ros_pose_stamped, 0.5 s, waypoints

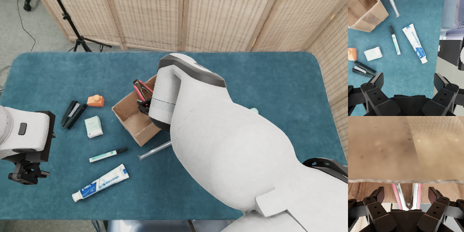R 588 39 145, 53 59 -61, -74 67 1, 76. L 336 254 318, 0 -1 -100, -100 -4 0, 85. Camera 220 -52 854, 37 0 -93, 0 -100 0
right_pose: {position: {x: 0.5878, y: 0.0394, z: 0.1453}, orientation: {x: -0.364, y: 0.822, z: 0.181, w: 0.400}}
right_gripper: {position: 0.0759}
left_pose: {position: {x: 0.3360, y: 0.2539, z: 0.3176}, orientation: {x: 0.720, y: -0.694, z: 0.003, w: 0.003}}
left_gripper: {position: 0.0850}

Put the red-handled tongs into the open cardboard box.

right_pose: {position: {x: 0.5753, y: 0.0262, z: 0.1898}, orientation: {x: -0.364, y: 0.822, z: 0.180, w: 0.400}}
right_gripper: {position: 0.0762}
